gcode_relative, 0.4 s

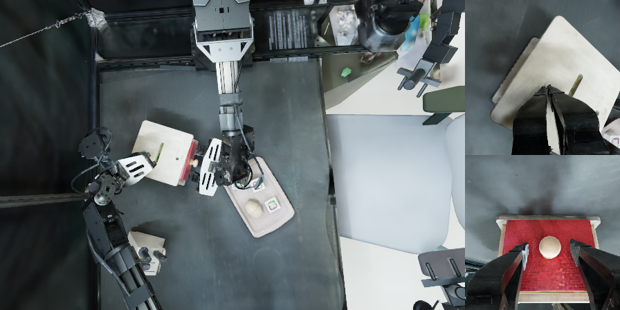R 104 -77 58, 50 -21 -84, 32 95 -4, 44. L 236 -99 124, -14 -56 -82, -90 -28 34, 0. Camera -1 -1 810, -1 -12 -99, -100 7 0

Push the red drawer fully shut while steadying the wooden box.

T1 G91 G1 X10.2 Y-2.9 Z0.9 A0.2 B0.1 C0.0 S44.5
T2 G91 G1 X0.2 Y-0.6 Z-0.6
